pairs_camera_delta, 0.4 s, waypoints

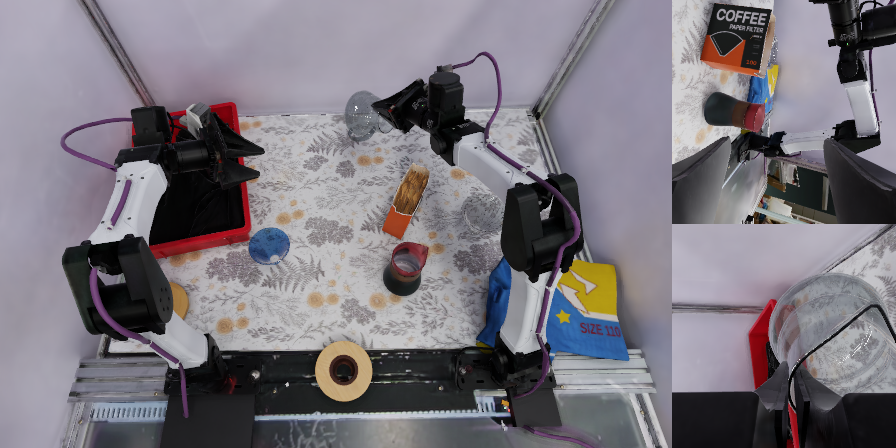R 100 -275 896, -51 -56 66, 46 48 75, 6. L -164 -128 783, 87 -22 45, 28 -52 -81, 69. Camera 892, -2 -48 -88

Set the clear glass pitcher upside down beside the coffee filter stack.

R: position x=-57 y=-2 z=-55 rotation rx=+7.8 ry=-13.2 rz=+2.9 grip=-6 | L: position x=+7 y=-7 z=-19 rotation rx=+2.3 ry=+2.2 rz=+1.1 grip=+1
